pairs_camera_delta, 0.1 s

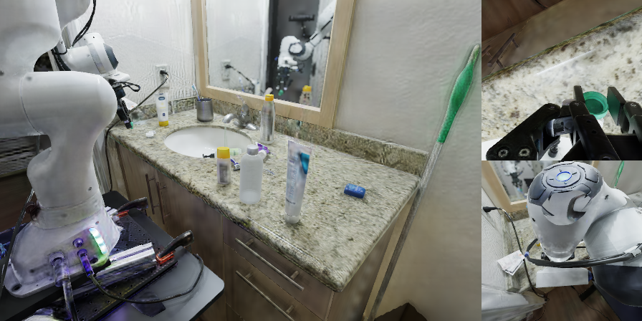R -474 -153 1059, 18 84 51, -33 -44 84, 29. Camera 398, 1 -90 -44

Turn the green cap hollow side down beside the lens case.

position x=-6 y=+5 z=+27 rotation rx=+11.5 ry=+4.7 rz=-20.7 grip=-29
